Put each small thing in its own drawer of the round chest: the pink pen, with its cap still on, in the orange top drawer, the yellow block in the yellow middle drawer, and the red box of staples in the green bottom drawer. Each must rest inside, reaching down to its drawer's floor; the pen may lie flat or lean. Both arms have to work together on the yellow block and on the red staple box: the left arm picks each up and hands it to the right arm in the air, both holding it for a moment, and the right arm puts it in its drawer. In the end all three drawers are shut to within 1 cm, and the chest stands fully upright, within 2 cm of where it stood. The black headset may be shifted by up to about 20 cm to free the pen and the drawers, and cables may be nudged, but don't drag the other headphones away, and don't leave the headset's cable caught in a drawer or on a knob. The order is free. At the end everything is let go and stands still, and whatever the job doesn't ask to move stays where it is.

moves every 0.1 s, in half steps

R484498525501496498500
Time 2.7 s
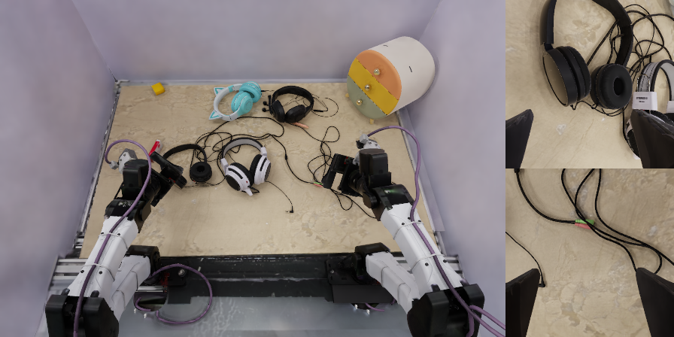C561 R568712355487572568595528489090 L439715359500564577565442549091

R467494551503494495500
R456488576505492491500
R463476575510494494500
R465462588518498496493
R463456591521498496492
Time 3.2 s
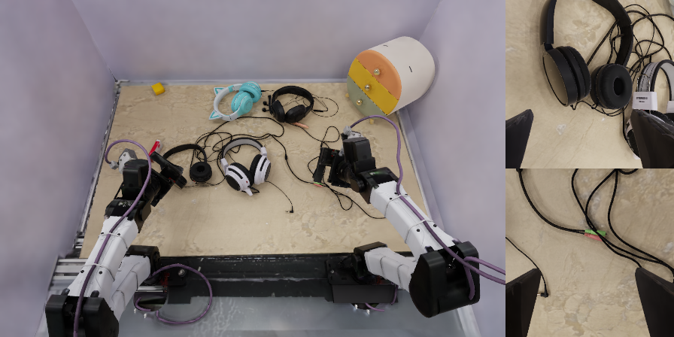C561 R563716361486577562597523493089 L439715359500564577565442549091

R452454604522496494494
R460462585519496495500
R463466583517498494500
R461460586519496495500
R451460601517494494500
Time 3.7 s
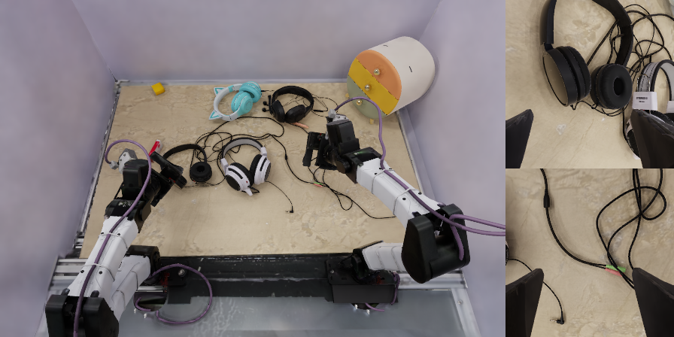C561 R554713376486576564598519499083 L439715359500564577565442549091

R461468583516494495500
R461470579516494493492
R460468581517492491492
R449464595517490491494
R459470578514492492500
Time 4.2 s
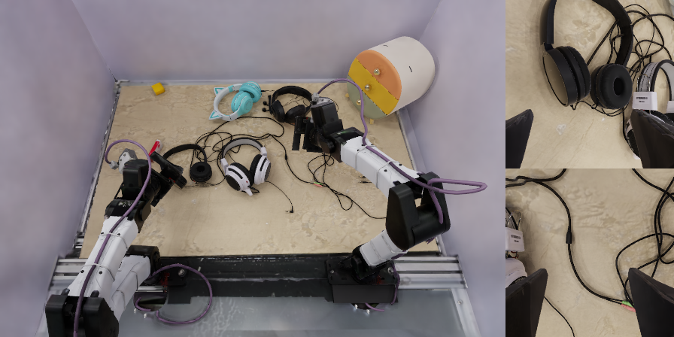C561 R546712390485574565599516505076 L439715359500564577565442549091

R463472575514494492495
R462472577514492492495
R452470590513492489500
R463478571510492490500
R466486566509492489500
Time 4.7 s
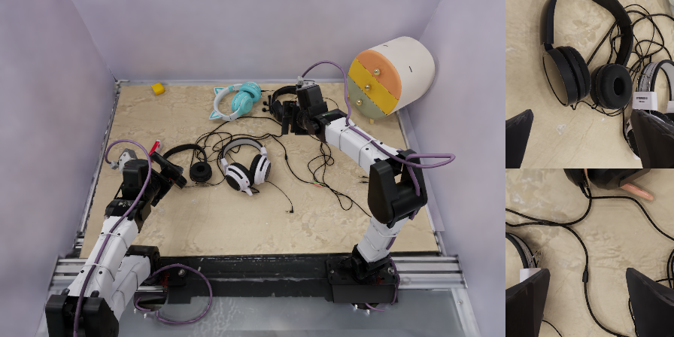C561 R538710404484572568599512510071 L439715359500564577565442549091

R470488566507492488500
R462486584509492489500
R470490566508494490500
R475498562506492490495
R476500564504492489500
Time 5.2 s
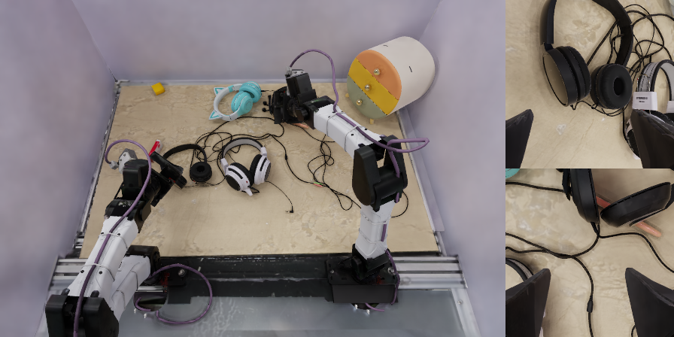C561 R532710417484571568599508515069 L439715359500564577565442549091

R471496580507492488500
R477500565506494490500
R486506550503494490500
R493504542503494490500
R492496548507496492500
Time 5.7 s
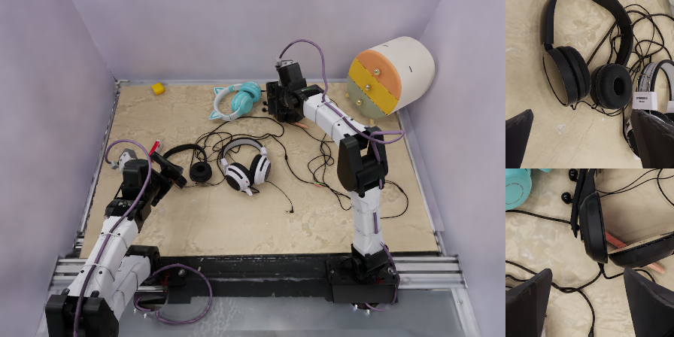C561 R528712428484571569598504519067 L439715359500564577565442549091

R494498544506496494500
R497500535503496495500
R498498529503498495500
R497496526503498495500
R500494525
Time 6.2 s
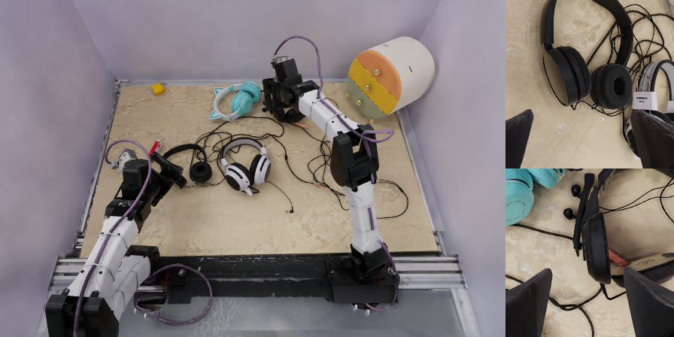C561 R526714433484571569598502521067 L439715359500564577565442549091

R499496527
R500498525
R503496520
R504494514
R506492510
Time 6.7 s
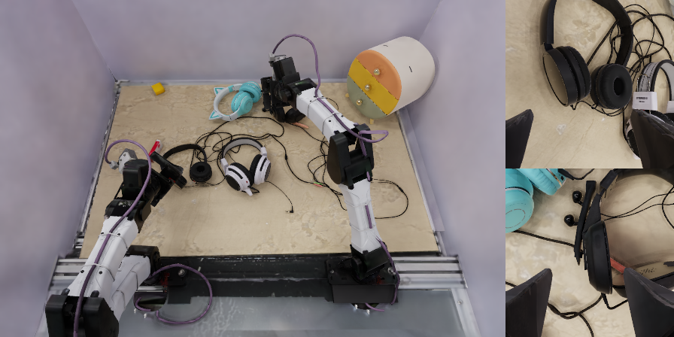C561 R525715435484571568598501522067 L439715359500564577565442549091

R505488512
R505488512
R505488512
R506492510
R507496508
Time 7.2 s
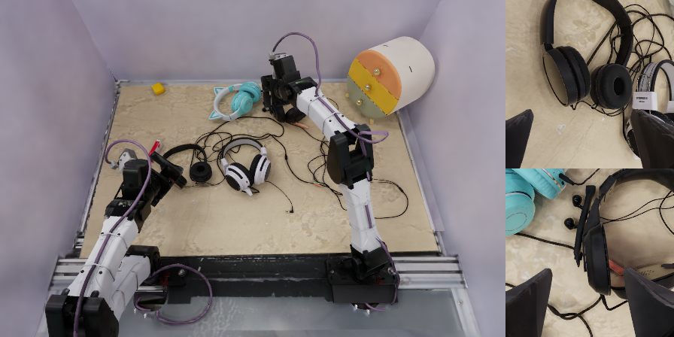C561 R525713436484570569598501522067 L439715359500564577565442549091

R506500506
R503500504
hold
hold
hold
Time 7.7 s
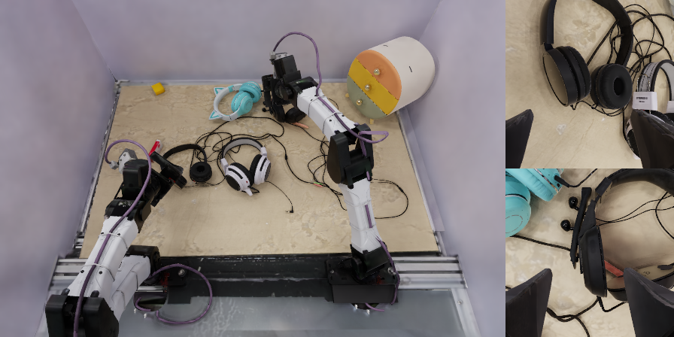C561 R526713437485570570598500522067 L439715359500564577565442549091

hold
R494520510503498499500
R488540521504498500500
R487556523
R489564519
R493560512
R494558506
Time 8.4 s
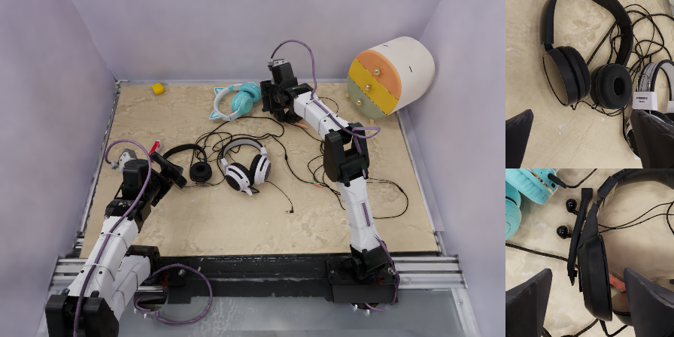C561 R525723440485570570598499522067 L439715359500564577565442549091

R495546504
R496536503
R496522503
R497516501
R499516497502500501460
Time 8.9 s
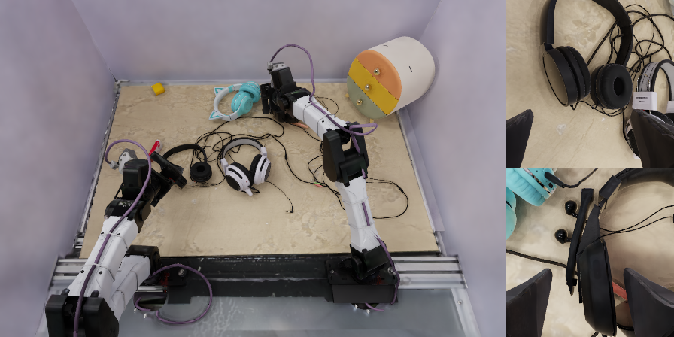C561 R524726441484568571598500522061 L439715359500564577565442549091

R497518496500500500460
R498518495500500500460
R497514494497498501471
R498514495497498501474
R500514491496500500476
